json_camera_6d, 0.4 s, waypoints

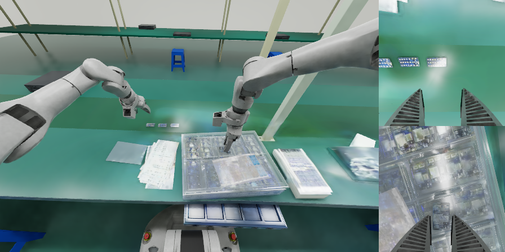R 191 107 684, -2 72 69, 20 -68 71, 39. L -290 -88 818, -1 24 97, -100 -2 -1, 71. Base. Camera 651, 2 -72 -69
{"right": {"position": [0.191, 0.107, 0.684], "rotation": [-0.980, -0.152, 0.130, 0.199, -0.678, 0.708], "gripper": 0.039}, "left": {"position": [-0.290, -0.088, 0.818], "rotation": [-0.014, 0.971, -0.240, -1.000, -0.017, -0.009], "gripper": 0.071}, "base": [0.000, 0.000, 0.000]}

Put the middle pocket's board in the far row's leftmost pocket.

{"right": {"position": [0.192, 0.120, 0.696], "rotation": [-0.979, -0.155, 0.132, 0.203, -0.682, 0.703], "gripper": 0.039}, "left": {"position": [-0.290, -0.088, 0.818], "rotation": [-0.015, 0.971, -0.240, -1.000, -0.018, -0.011], "gripper": 0.071}, "base": [0.000, 0.000, -0.001]}
